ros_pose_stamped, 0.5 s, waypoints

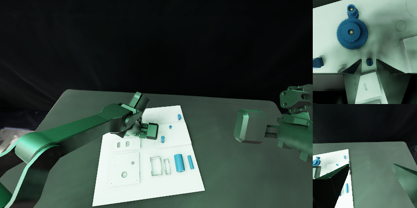R 347 -250 284, 76 1 -65, -1 -100 -2, 86. L 415 98 26, 31 -2 -95, -6 -100 0, 28. Camera 151 -14 558, 63 6 -78, 9 -100 -1
right_pose: {position: {x: 0.3467, y: -0.2495, z: 0.2835}, orientation: {x: -0.910, y: 0.006, z: -0.415, w: 0.006}}
right_gripper: {position: 0.0858}
left_pose: {position: {x: 0.4150, y: 0.0981, z: 0.0262}, orientation: {x: 0.987, y: -0.029, z: 0.159, w: 0.004}}
left_gripper: {position: 0.0277}

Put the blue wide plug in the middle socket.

right_pose: {position: {x: 0.3468, y: -0.2495, z: 0.2837}, orientation: {x: -0.910, y: 0.006, z: -0.416, w: 0.006}}
left_pose: {position: {x: 0.4160, y: 0.0982, z: 0.0247}, orientation: {x: 0.986, y: -0.029, z: 0.164, w: 0.003}}
left_gripper: {position: 0.0009}
